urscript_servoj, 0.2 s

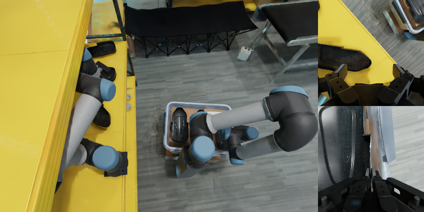R joints -278 -42 146 -196 -81 -84, 125 -603 -164, 15 -6 -99, -25 -97 2, 3. L joints -204 -118 116 -89 -90 18, 325 249 318, 1 -1 -100, -67 -74 0, 85. Camera -180 -26 1044, 48 -2 -88, -9 -100 -2
servoj([-4.8552, -0.7287, 2.5462, -3.4274, -1.4094, -1.4650]) # right
rq_move(246) # right
servoj([-3.5692, -2.0531, 2.0284, -1.5576, -1.5780, 0.3169]) # left
rq_move(0) # left

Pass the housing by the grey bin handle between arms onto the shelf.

servoj([-4.8234, -0.8417, 2.5631, -3.3327, -1.4086, -1.4555]) # right
rq_move(254) # right
